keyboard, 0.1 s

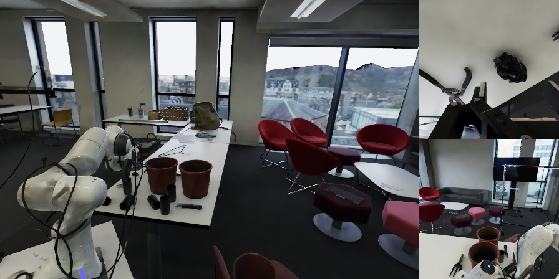R -563 679 1451, -6 81 58, -95 13 -28, 72. Camera 735, 1 28 96, 100 -3 0

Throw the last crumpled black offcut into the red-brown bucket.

> a1 f6 w6 x1
